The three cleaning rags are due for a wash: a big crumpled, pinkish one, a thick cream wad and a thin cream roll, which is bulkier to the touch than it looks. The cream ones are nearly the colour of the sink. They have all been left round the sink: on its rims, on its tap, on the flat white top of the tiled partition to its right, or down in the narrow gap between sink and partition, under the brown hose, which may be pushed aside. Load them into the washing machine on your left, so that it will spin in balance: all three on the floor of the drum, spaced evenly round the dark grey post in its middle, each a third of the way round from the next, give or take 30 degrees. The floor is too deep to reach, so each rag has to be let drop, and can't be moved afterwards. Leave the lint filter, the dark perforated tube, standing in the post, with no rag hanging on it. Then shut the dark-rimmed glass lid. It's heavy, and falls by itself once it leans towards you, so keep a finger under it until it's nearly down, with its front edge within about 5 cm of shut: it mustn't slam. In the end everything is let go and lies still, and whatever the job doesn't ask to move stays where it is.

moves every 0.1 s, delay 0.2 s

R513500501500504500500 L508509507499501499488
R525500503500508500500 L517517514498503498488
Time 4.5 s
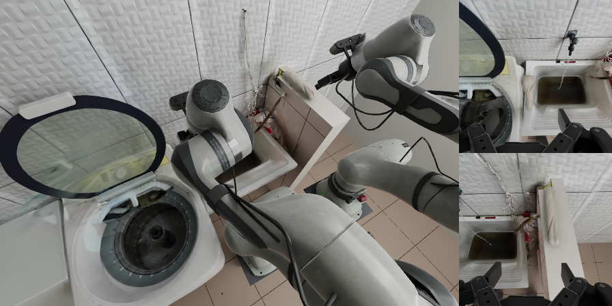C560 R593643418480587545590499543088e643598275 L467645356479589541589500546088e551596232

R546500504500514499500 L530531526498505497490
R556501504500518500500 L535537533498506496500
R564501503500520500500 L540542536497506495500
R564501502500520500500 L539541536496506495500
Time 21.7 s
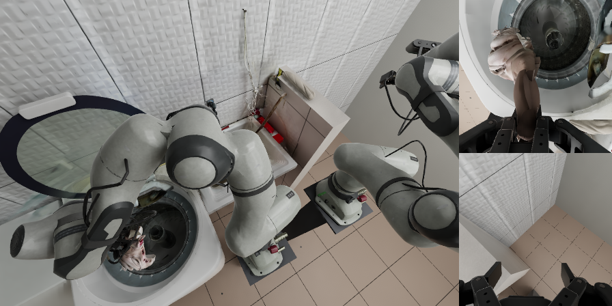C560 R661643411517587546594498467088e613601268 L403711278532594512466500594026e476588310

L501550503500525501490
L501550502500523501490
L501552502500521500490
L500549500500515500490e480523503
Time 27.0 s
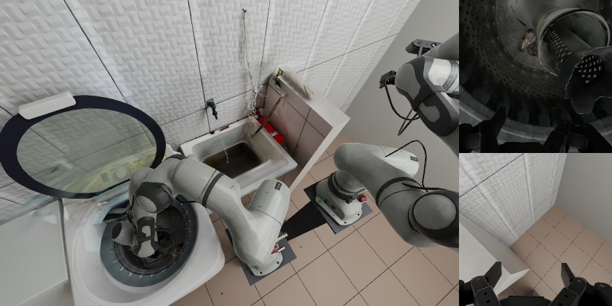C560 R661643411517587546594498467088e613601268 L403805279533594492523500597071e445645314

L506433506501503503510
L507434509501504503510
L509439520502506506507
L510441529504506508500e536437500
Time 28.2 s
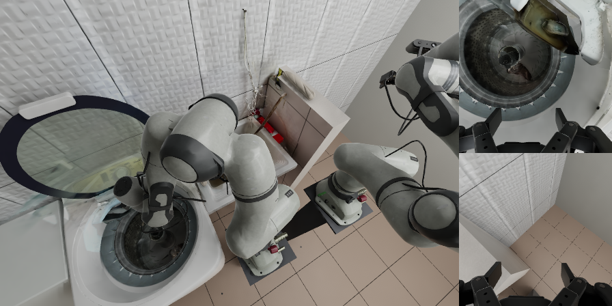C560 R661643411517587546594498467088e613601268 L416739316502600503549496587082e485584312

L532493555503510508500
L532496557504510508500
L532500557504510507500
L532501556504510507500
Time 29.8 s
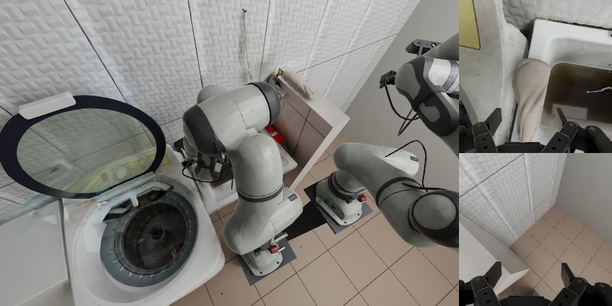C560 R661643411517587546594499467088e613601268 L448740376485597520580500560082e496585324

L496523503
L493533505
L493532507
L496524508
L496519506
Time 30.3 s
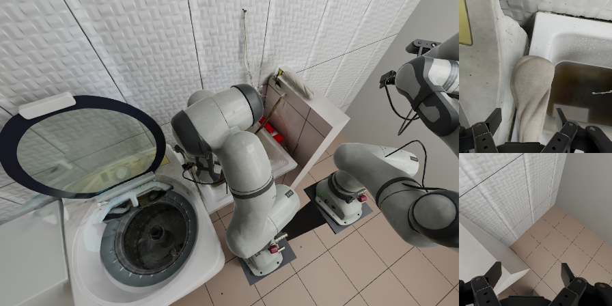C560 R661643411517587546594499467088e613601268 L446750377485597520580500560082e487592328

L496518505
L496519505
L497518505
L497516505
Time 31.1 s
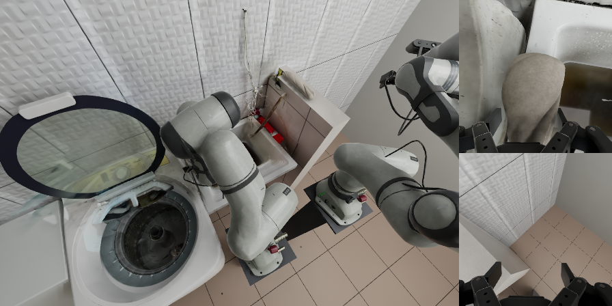C560 R661643411517587546594499467088e613601268 L444762380484597520580500560082e477603333

hold
L500500501501500500460
L500500501501500500460
L500500499500500500460
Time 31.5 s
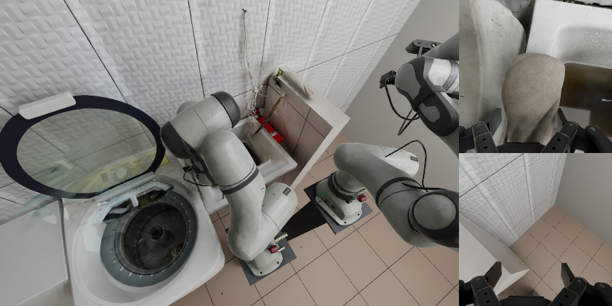C560 R661643411517587546594499467088e613601268 L444762380484597521580500560079e476603333

L499502498499500500460
L499502498499500500460
L499502498500499500460
L499502498
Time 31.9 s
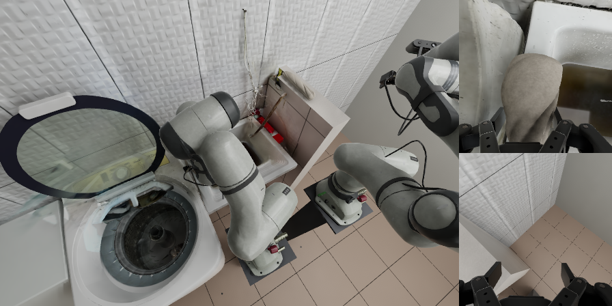C560 R661643411517587546594499467088e613601268 L444762380484597521580500560072e476603333

L499502498
L499502498
L499502498
L499502498
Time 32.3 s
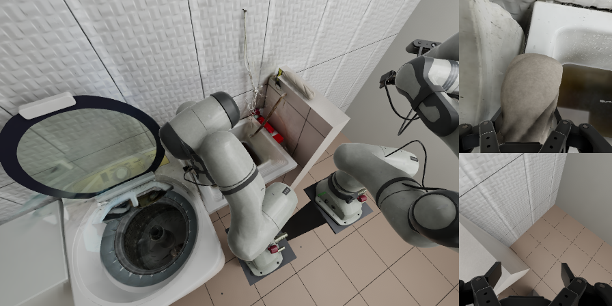C560 R661643411517587546594499467088e613601268 L444762380484596521580500561071e477602332

L499502498
L499502498
L499502498
L499502498
L499502498
L499502498
L499502498
L499502498
L499502498
L499502498
L499502498
L499502498
L501490495
L502477493
L504461490
L507455492500499499490
L508456491
L507458489500498500490
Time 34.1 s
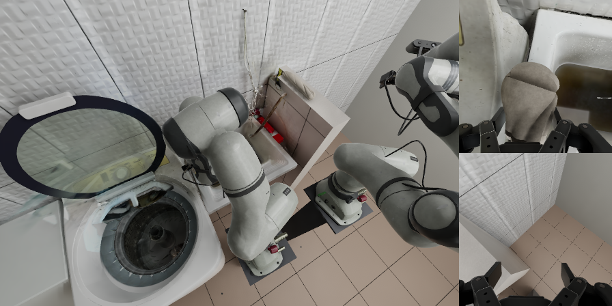C560 R661643411517587546594499467088e613601268 L445749377484597521579500561071e485592327

L501461482500497500490
L497464477
L487472464501497499490
L480477456503496499490
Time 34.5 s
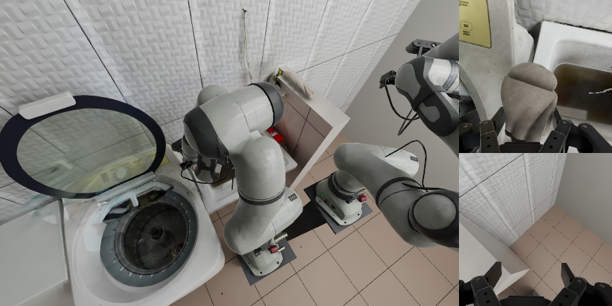C560 R661643411517587546594499467088e613601268 L445733370484597520577500564071e498580317

L474485450503497499490
L474488453503497499490
L474495455503497499490
L473498453503497499490
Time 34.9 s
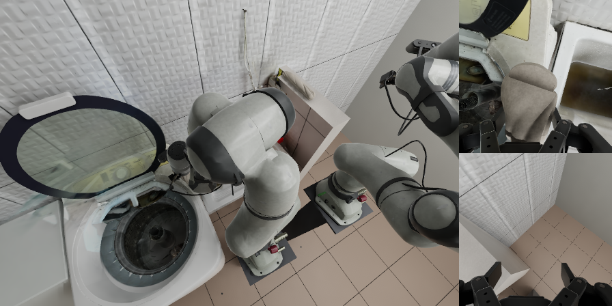C560 R661643411517587546594499467088e613601268 L436727352484596522574497568070e501575305

L472505455504497499490
L471510459503497500490
L472520464503498500490
L473526467502498500490
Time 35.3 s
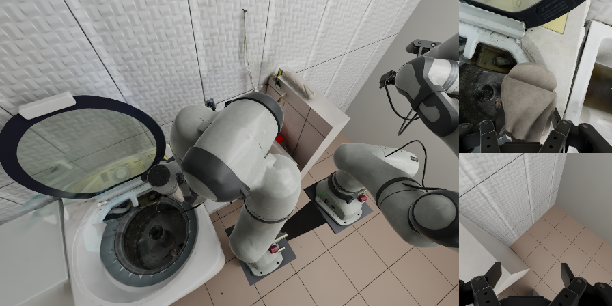C560 R661643411517587546594499467088e613601268 L423728330484595525569493572070e494576300

L474526471503498500490
L477524474502498500490
L484516484
L488511489
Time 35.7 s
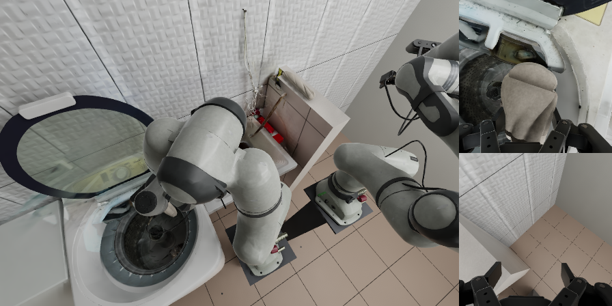C560 R661643411517587546594499467088e613601268 L413739316484595527567490574070e482581301

L495504497
L498501500
L499498502
L499498502
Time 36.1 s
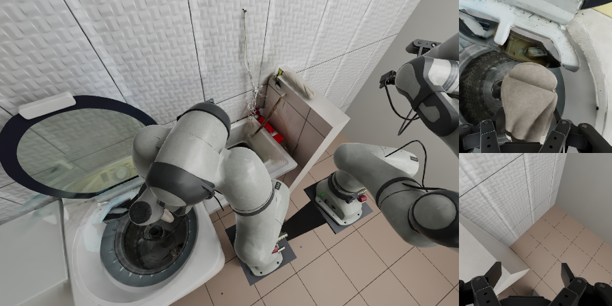C560 R661643411517587546594499467088e613601268 L410743313484595527567490574070e477584302

L500498502
L500498502
L500499502
hold
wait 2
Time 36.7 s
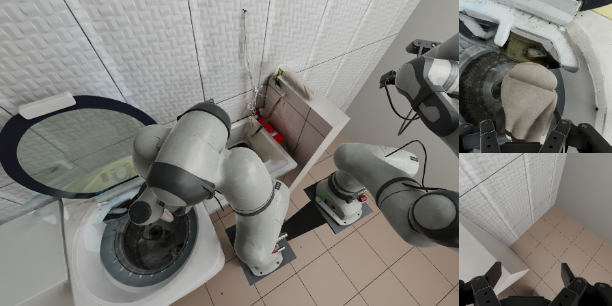C560 R661643411517587546594499467088e613601268 L410742313483595528567490574070e476585302

hold
L499513500500499500490
L499526500
L497543500
L494548499
L494549500500499501490
L495549500
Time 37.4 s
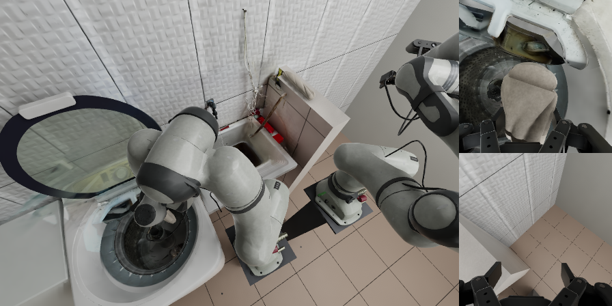C560 R661643411517587546594499467088e613601268 L410757313484595527566490574070e467594306

L495549500499499502490
L495549499
L494546502
L492543503
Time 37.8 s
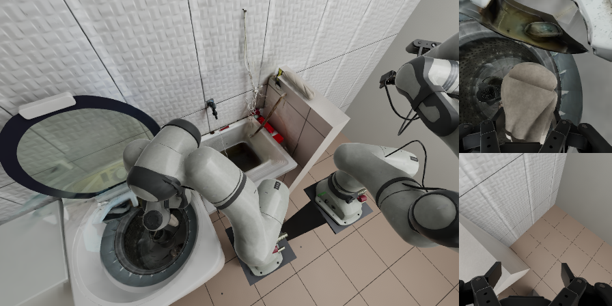C560 R661643411517587546594499467088e613601268 L409777313482595527565491575070e455611312

L488533507
L486526511
L483517517
L482514518
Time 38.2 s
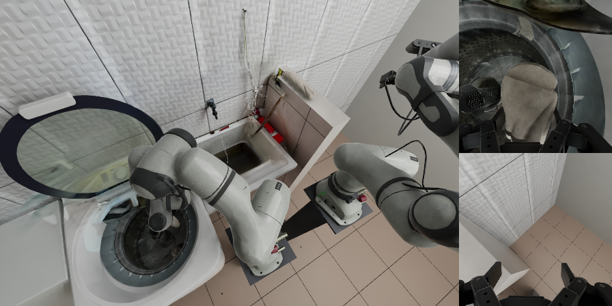C560 R661643411517587546594499467088e613601268 L406791317482594527565491575070e450625317

L484511515
L487509512e500514509
L494505505e501508507
L499503502
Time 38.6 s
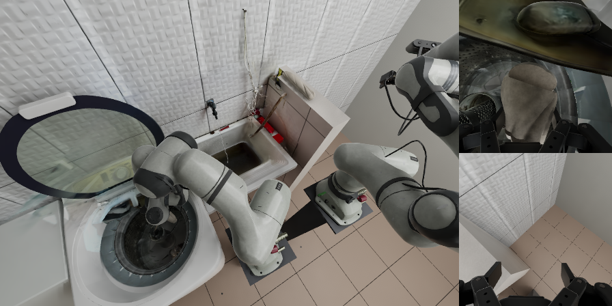C560 R661643411517587546594499467088e613601268 L399796323481594527565491576070e450631319

L501501499
hold
hold
hold
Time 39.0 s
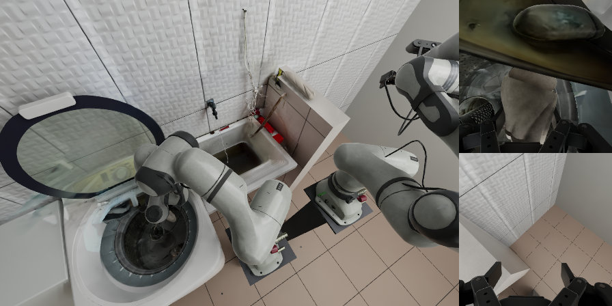C560 R661643411517587546594499467088e613601268 L399796324482595527565491575070e450632321

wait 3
L500500500500499500518
L500500500500499500518
L500500500500500500518
L500500500500500500512
hold
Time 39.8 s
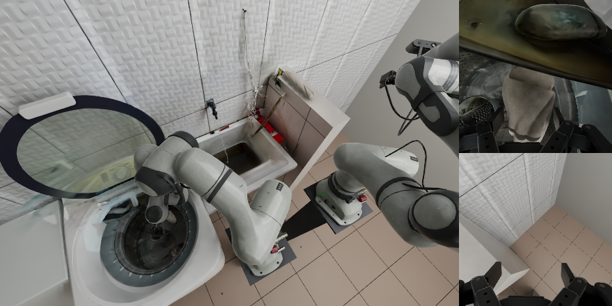C560 R661643411517587546594499467088e613601268 L399796324481595527565491576084e450632321

hold
hold
hold
hold
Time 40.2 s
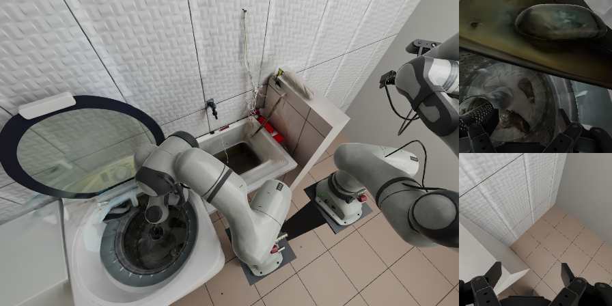C560 R661643411517587546594499467088e613601268 L399796324482595527565491576088e450632321

hold
hold
hold
hold
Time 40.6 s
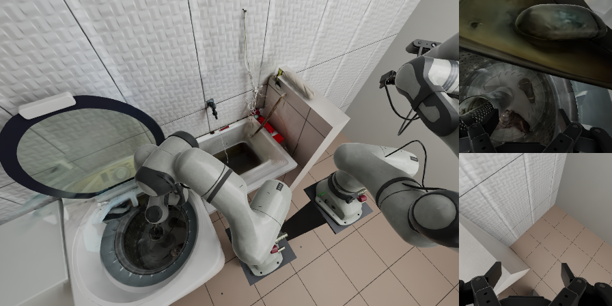C560 R661643411517587546594499467088e613601268 L399796324481595527565491576088e450631321

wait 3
L506488493
L512477487
L521454485500501499500
L526442489500503499500
L527435504499505497500
L526437518499507496500
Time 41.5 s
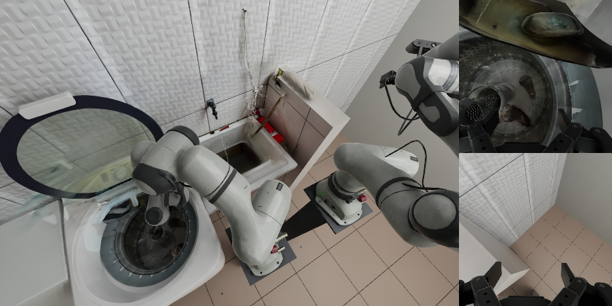C560 R661643411517587546594499467088e613601268 L405781318482595526566492575088e455617317

L523439527498507495500e541447494
L524440526498507495500e548450494
L529443528497507495500
L531445529496507495500
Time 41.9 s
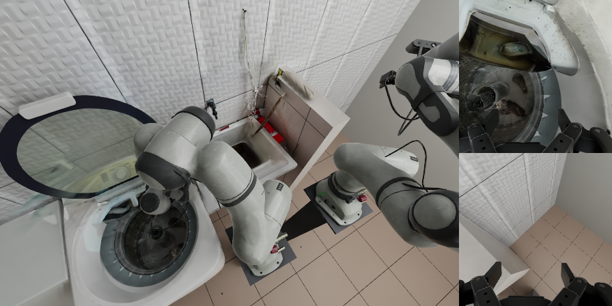C560 R661643411517587546594499467088e613601268 L415755328490596526572489568088e471594313

L537450530495506495500
L540453533496505495500
L544457534495504496500
L545461533495503497500
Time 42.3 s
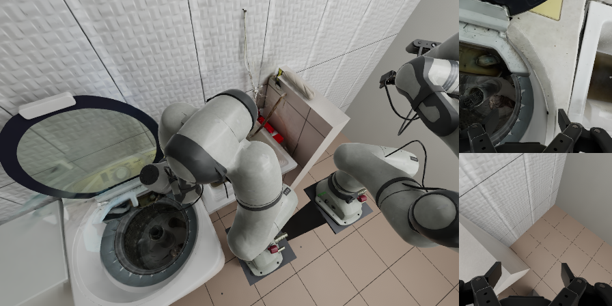C560 R661643411517587546594499467088e613601268 L429734342498598522578488562088e492579307

L548464534494503497500
L550465536494503497500
L548470534494503497500
L549472536494502497500
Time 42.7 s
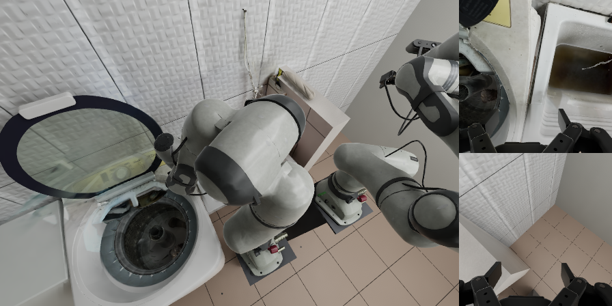C560 R661643411517587546594499467088e613601268 L449719357504599515580488559088e507572295

L551473537494502497500
L550473537494502498500
L550473537494502498500
L550474537494502497500
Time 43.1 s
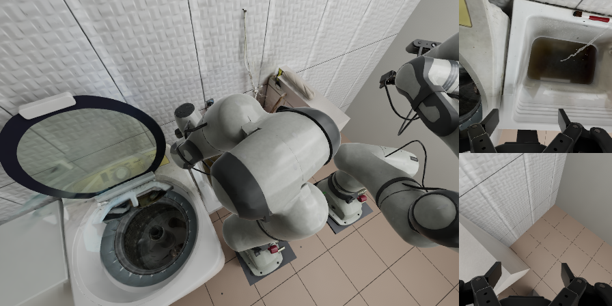C560 R661643411517587546594499467088e613601268 L470707373508599507582490557088e514570289

L550473537494502497500
L550473538494502497500
L550475538494502498500
L550475539494502497500
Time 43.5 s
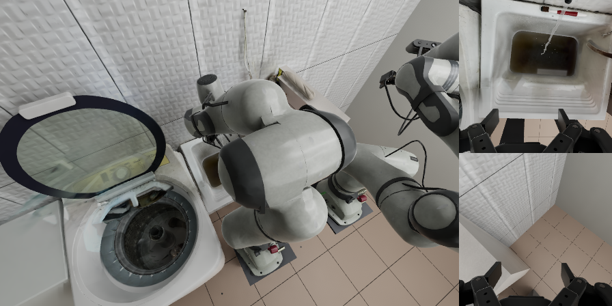C560 R661643411517587546594499467088e613601268 L489697386511599499583491555088e517570291

L550475538495502498500
L550475539495502498500
L551476539496502499500
L550477539497501500500
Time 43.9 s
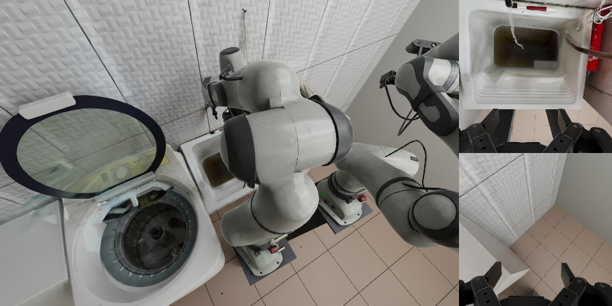C560 R661643411517587546594499467088e613601268 L513685404515599491585492552088e518572302

L551479539499501501500
L551480539
L551482540500501503500
L550483541501501504500
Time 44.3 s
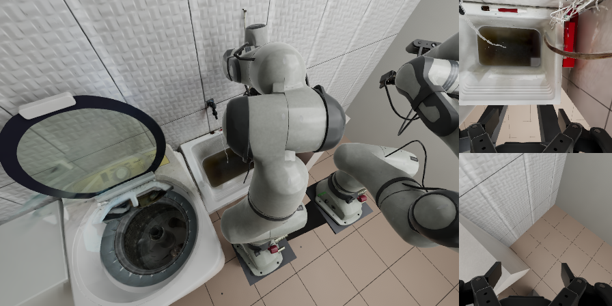C560 R661643411517587546594499467088e613601268 L536676420515598490586493551088e520576313

L553484541503501505500
L552485540504501505500
L551488541506500506500
L552489542507500507500
